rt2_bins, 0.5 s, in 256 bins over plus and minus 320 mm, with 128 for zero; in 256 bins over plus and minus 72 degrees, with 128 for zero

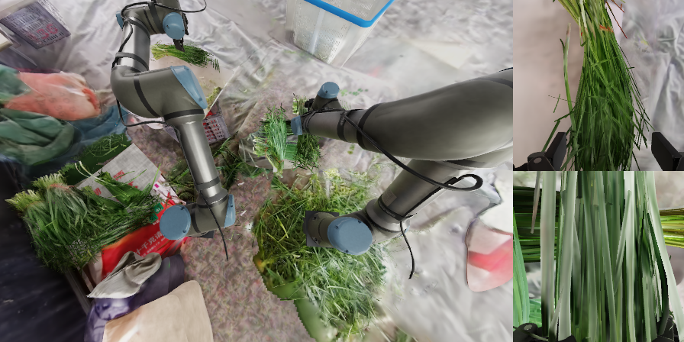R 547 -244 162, 0 0 -100, 6 -100 0, 65. L 929 481 387, 37 25 -90, 92 -21 32, 87. Camera 51 9 946, 28 4 -96, 7 -100 -2

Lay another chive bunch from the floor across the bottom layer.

0 128 128 122 128 128 128 181 128 128 128 128 128 128 1
